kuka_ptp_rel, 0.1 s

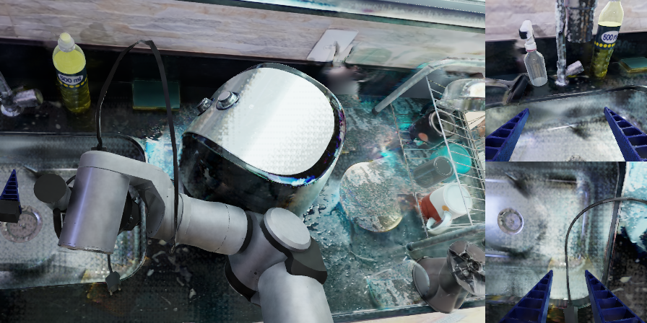R joints -68 -19 50 -100 -51 107 -16, 349 8 53, 21 1 -98, 7 -100 0, 46. L joints 12 11 -1 -133 16 39 94, 438 214 103, 95 -15 -28, -16 -99 1, 103. Camera 146 -19 866, 36 -28 -89, -11 -96 26

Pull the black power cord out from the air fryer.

R: PTP_REL {A1 -0.02, A2 0.06, A3 -0.10, A4 1.45, A5 -0.61, A6 -0.69, A7 -0.87}
R: GRIP(44.8)
